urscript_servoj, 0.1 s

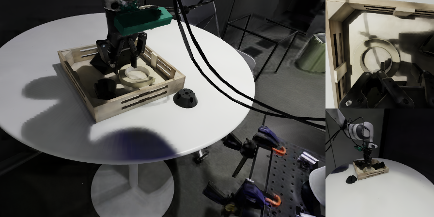R joints 11 25 -9 -104 4 128 23, 642 26 55, -1 -1 -100, 37 93 -1, 54. Camera 325 435 381, 29 -67 -68, -87 -48 10
servoj([0.1894, 0.4360, -0.1598, -1.8118, 0.0676, 2.2327, 0.3962])
rq_move(90)

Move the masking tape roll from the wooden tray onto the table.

servoj([0.1799, 0.4835, -0.1509, -1.8245, 0.0874, 2.3068, 0.3804])
rq_move(91)
